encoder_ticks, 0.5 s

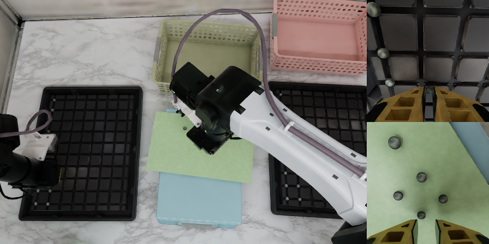R joints 44 120 107 -78 0 0, 294 -29 110, -1 0 -100, 68 -73 -1, 18. L joints 19 88 50 -52 0 18, 225 376 37, -2 -1 -100, -2 -100 1, 7. Camera 145 32 694, 32 0 -95, -3 -100 -1
2549,3415,3266,1165,2045,2043,18,2261,3049,2612,1451,2043,2257,7

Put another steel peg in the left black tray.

2552,3417,3269,1165,2049,2042,18,2266,3039,2611,1455,2036,2268,3
